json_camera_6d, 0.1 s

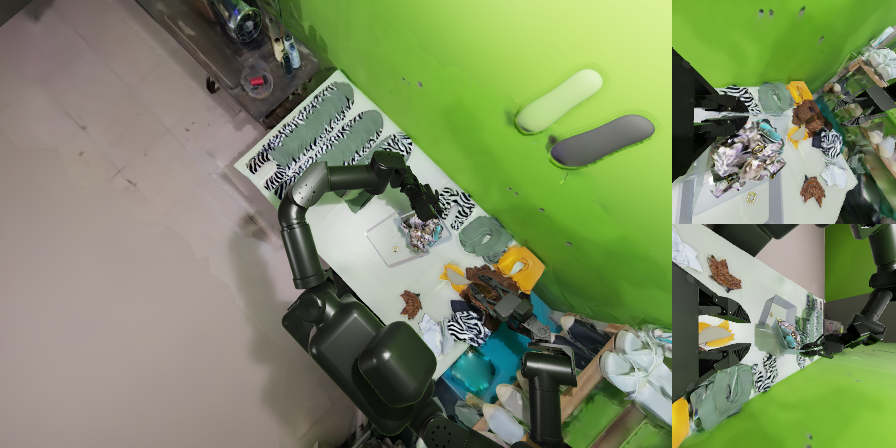R 483 201 1085, -55 -55 63, 74 -67 7, 36. L 366 -37 1140, 63 44 64, -77 48 42, 3. Camera 1318, 0 -9 -100
{"right": {"position": [0.483, 0.201, 1.085], "rotation": [-0.383, -0.503, -0.775, 0.743, -0.666, 0.065], "gripper": 0.036}, "left": {"position": [0.366, -0.037, 1.140], "rotation": [0.124, 0.759, -0.639, -0.767, 0.483, 0.424], "gripper": 0.003}}

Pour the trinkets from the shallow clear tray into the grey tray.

{"right": {"position": [0.484, 0.201, 1.085], "rotation": [-0.383, -0.501, -0.776, 0.742, -0.668, 0.065], "gripper": 0.036}, "left": {"position": [0.360, -0.033, 1.131], "rotation": [0.085, 0.785, -0.614, -0.731, 0.468, 0.497], "gripper": 0.000}}
